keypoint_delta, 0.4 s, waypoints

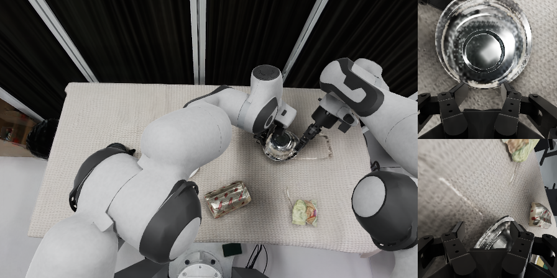R 352 801 288, -45 71 -55, -55 -70 -46, 65. L 243 824 335, 24 96 -16, -59 2 -81, 50. Camera 849, 3 93 36, 100 -3 0

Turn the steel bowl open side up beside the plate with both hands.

R528514469409439490435451571 L497497497504498498500500490
